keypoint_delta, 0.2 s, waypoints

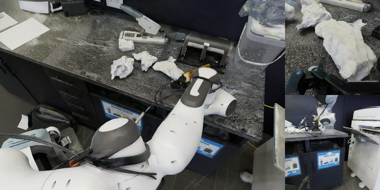R 186 711 625, -42 41 81, 89 1 46, 88. Camera 749, 0 81 58, 100 -1 0

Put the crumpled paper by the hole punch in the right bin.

R499509514510502507504498498
